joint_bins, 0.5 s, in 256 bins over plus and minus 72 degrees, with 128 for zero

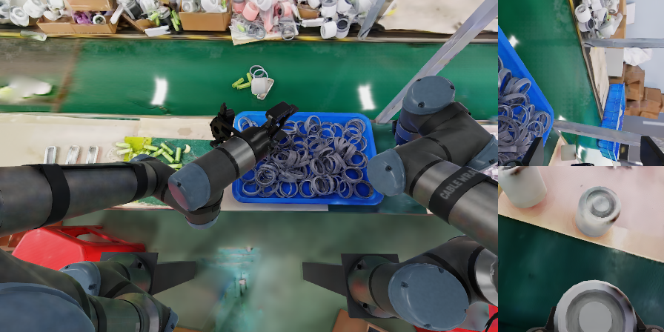R joints -69 -79 -138 -61 66 100, 366 -466 105, 3 -43 -90, -97 -22 7, 57. L joints -119 -103 -140 43 74 -88, 382 -95 250, 66 -67 -33, 27 -20 94, 81. Camera 69 3 747, 36 0 -93, 1 -100 0

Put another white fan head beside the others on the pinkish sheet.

129 120 125 136 121 132 50 128 128 128 128 128 128 236
